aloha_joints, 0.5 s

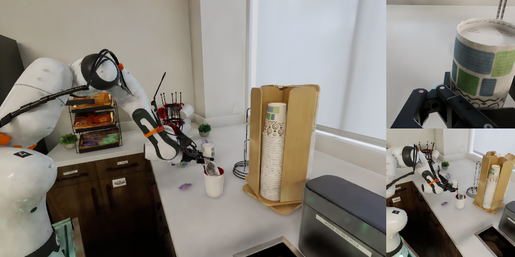R joints 37 39 -18 -110 -129 137 -18, 728 157 97, 92 -25 -30, -26 -97 -1, 71. Camera 135 -560 521, 55 79 -27, 81 -58 -6
[0.638, 0.680, -0.306, -1.918, -2.244, 2.399, -0.322, 0.81]

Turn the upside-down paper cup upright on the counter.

[0.647, 0.648, -0.310, -1.952, -2.228, 2.396, -0.337, 0.81]
